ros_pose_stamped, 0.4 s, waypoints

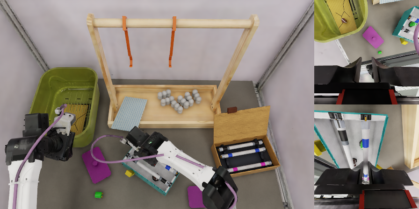R 284 3 108, 21 8 -97, 83 -54 13, 15. L 264 329 251, 40 -10 -91, -25 -97 0, 34. Camera 4 -2 1050, 50 0 -86, 1 -100 1
right_pose: {position: {x: 0.2843, y: 0.0027, z: 0.1080}, orientation: {x: 0.870, y: 0.479, z: 0.113, w: 0.015}}
right_gripper: {position: 0.0154}
left_pose: {position: {x: 0.2641, y: 0.3294, z: 0.2513}, orientation: {x: 0.969, y: -0.124, z: 0.212, w: 0.026}}
left_gripper: {position: 0.0344}

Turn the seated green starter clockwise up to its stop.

right_pose: {position: {x: 0.2875, y: 0.0070, z: 0.1069}, orientation: {x: 0.870, y: 0.476, z: 0.131, w: 0.000}}
right_gripper: {position: 0.0000}
left_pose: {position: {x: 0.2642, y: 0.3295, z: 0.2511}, orientation: {x: 0.969, y: -0.124, z: 0.212, w: 0.026}}
left_gripper: {position: 0.0340}
